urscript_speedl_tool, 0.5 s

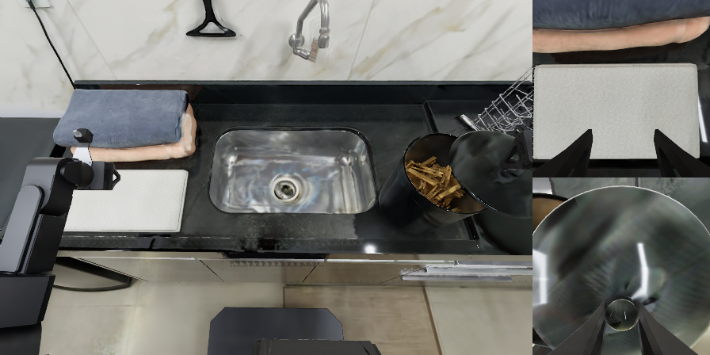R 525 501 299, 1 98 20, 100 0 -8, 29. L -425 616 332, 0 91 42, 100 0 -2, 59. Camera 931, -1 88 47, 100 1 0

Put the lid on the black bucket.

speedl(in_tool([0.012, -0.102, 0.005, 0.03, 0.01, -0.15]), a=5) # right
rq_move(255) # right
speedl(in_tool([0.000, 0.000, 0.000, 0.00, 0.00, 0.00]), a=5) # left
rq_move(103) # left
